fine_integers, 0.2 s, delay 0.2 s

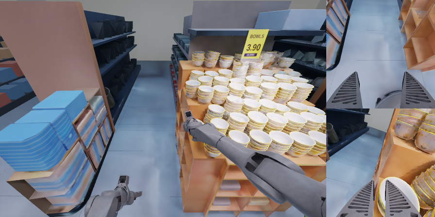R 823 -158 103, 85 -6 -52, 11 -95 29, 30. L 437 220 -130, 49 -1 -87, 0 -100 2, 119. Base. Camera 55 23 723, 84 0 -54, 1 -100 0
82347,-15814,10319,25568,3536,14132,3008,43679,22005,-12996,30237,96,7954,11936,0,0,0

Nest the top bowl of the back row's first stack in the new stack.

82308,-15365,12260,25583,3520,14134,3160,43656,22008,-12971,30233,97,7972,11922,-2,0,1
